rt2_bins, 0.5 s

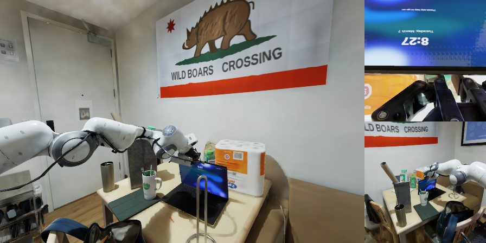R 955 -73 229, 75 8 -66, -11 99 0, 18. Camera 211 -619 582, 75 66 -12, 66 -75 -2

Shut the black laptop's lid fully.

0 128 128 128 128 128 128 206
